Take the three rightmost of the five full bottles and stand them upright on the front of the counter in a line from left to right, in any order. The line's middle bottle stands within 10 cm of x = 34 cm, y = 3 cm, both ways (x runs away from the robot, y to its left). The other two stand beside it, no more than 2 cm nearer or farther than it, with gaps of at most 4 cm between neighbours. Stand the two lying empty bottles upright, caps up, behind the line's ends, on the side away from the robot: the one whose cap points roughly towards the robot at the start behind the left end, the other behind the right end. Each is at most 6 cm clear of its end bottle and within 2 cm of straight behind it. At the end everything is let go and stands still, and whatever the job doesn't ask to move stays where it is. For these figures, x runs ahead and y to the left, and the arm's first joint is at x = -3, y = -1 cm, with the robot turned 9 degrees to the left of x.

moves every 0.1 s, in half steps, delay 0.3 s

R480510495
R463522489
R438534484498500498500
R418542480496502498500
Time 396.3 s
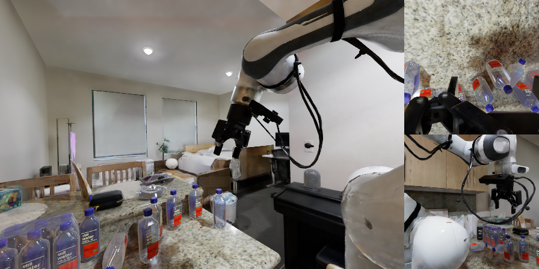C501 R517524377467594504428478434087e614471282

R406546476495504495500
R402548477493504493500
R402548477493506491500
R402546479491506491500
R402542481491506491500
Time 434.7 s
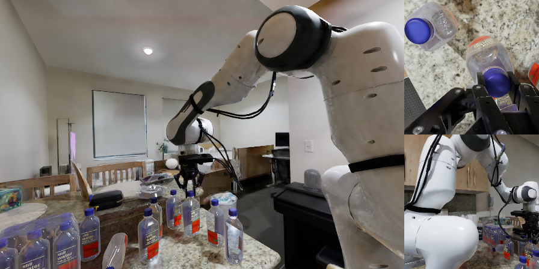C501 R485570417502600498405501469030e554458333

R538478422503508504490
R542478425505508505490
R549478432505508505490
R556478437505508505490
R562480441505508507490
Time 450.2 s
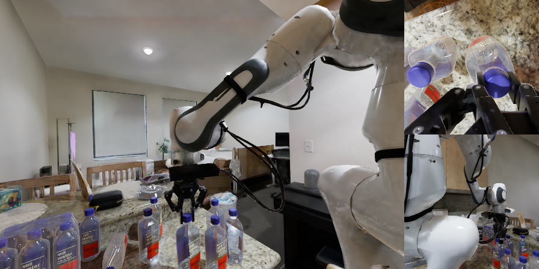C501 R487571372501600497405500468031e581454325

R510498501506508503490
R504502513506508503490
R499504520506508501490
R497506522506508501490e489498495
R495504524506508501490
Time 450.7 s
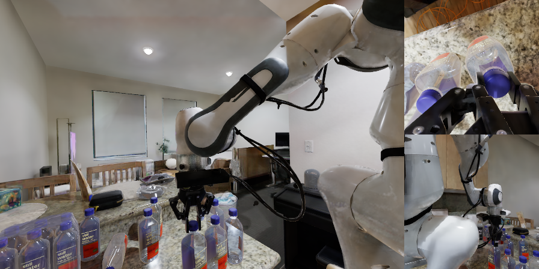C501 R491574366500600497405499469031e588454323

R495504526506508501490
R493502525506508499490
R491502525506506499490
R489500525504506499490
R489502525504506499490
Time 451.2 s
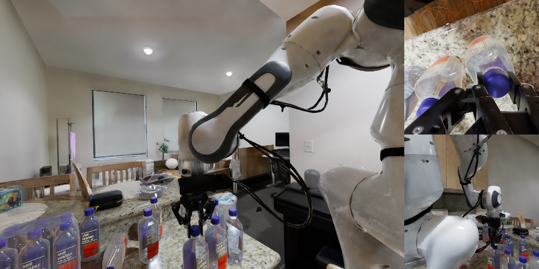C501 R492577366500600498405499469031e588454323

R489502527504508499490
R489502527504508499490
R491502525504508499490
R491502525504508499490
R491502525504508499490
R491502525504506499490
R493502523
R495502520
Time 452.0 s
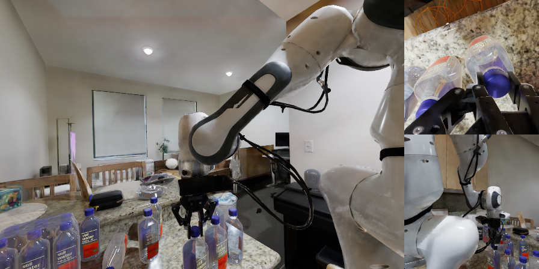C501 R492577366499600498405499470031e587454323

R498502514
R501502508
R504504502
R506504501
R506502499
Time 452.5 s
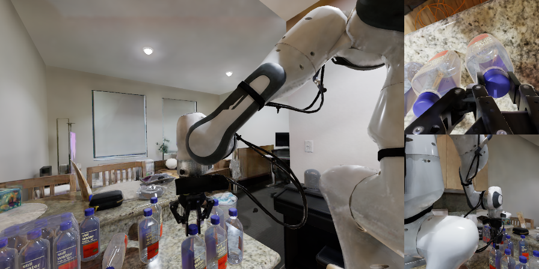C501 R490577369499600500404499472030e585454323

R506502499
R506502497
R506502497
R506502497500500500525
R504502497500500500525
R505502495500500500525
R503500492498500500518
R497476490498500502510
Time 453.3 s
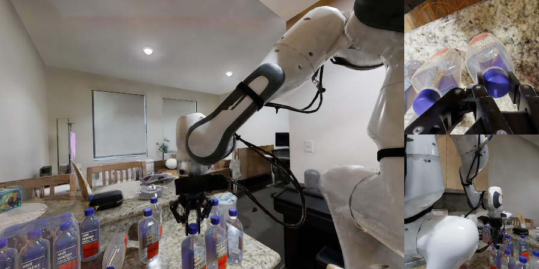C501 R490577370500600501404500472037e584454323

R495454489
R473440491
R453430492
R431442489502500500500
R415458487506500499500
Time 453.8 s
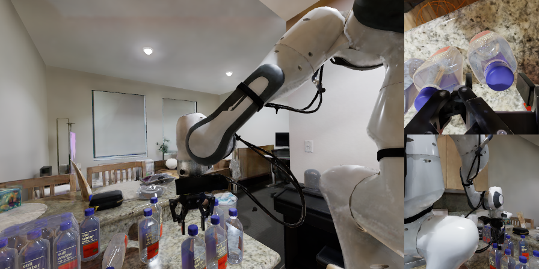C501 R490575371499600501404500472056e584454323

R407484486512502500500
R402504492516502500500
R400520497522502501531
R401530504524502503531
R401536504524502503529
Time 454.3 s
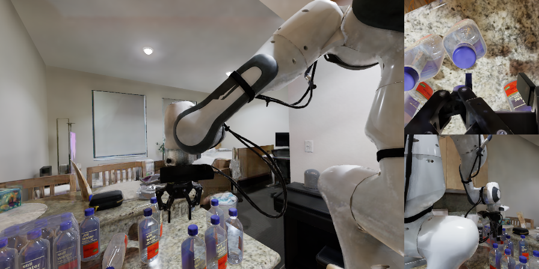C501 R477568370496600508404498472056e579453323

R402538506524502503520
R402538506526502505511
R402540506526502505500
R403542504526504505500
R403542504526504505500
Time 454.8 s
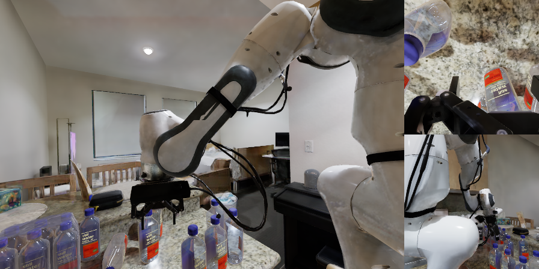C501 R461575371493597523404500473087e563454323

R401542506525504507500
R399542505525504507500
R398542507525504507500
R400540508525504507500
R421528506520502505500
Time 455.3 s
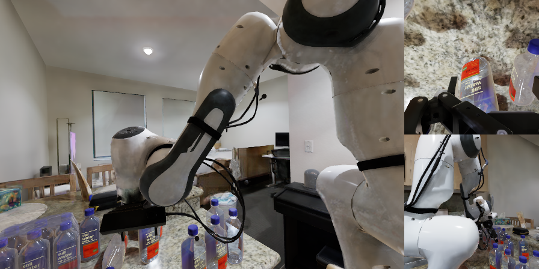C501 R447584372490591539403500475087e547458323

R429524507518502504500
R434518510516502504500
R438514510514502504500
R446510509512502503500
R453508508510502503500
